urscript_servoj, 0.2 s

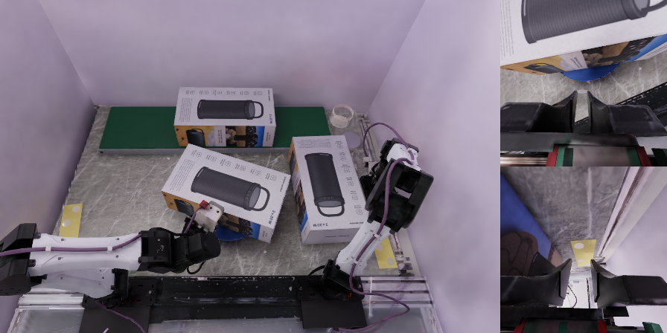R joints -31 111 79 -63 8 -31, 235 -497 55, -15 -7 -99, 0 -100 7, 42. L joints -81 67 44 -36 -42 -37, 133 69 125, 72 -28 -63, -47 -87 -14, 23. Camera -184 -18 956, 55 -6 -83, -4 -100 5
servoj([-0.5453, 1.9353, 1.3763, -1.1082, 0.1453, -0.5357]) # right
rq_move(128) # right
servoj([-1.4191, 1.1758, 0.7652, -0.6235, -0.7344, -0.6543]) # left
rq_move(187) # left

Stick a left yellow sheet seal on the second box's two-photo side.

rq_move(126) # right
servoj([-1.5004, 1.2651, 0.4734, 0.0069, -1.0357, -0.5933]) # left
rq_move(207) # left
